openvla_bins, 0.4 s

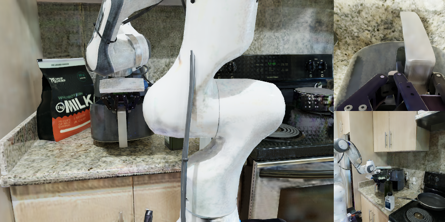R -164 15 953, -3 85 53, -99 4 -14, 30. Camera 398, 0 -97 -25

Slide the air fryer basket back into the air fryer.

127 126 135 131 128 129 0
